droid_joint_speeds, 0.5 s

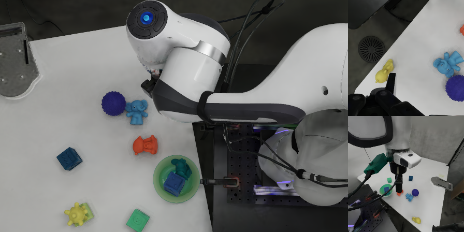R joints -19 -21 -6 -149 -8 122 21, 341 -175 370, -11 -3 -99, 64 76 -9, 81. Camera 327 100 1234, 0 -20 -98, -100 -2 0

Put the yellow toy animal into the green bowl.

[-0.09, 0.28, -0.12, 0.02, 0.03, 0.30, 0.07, 0.13]
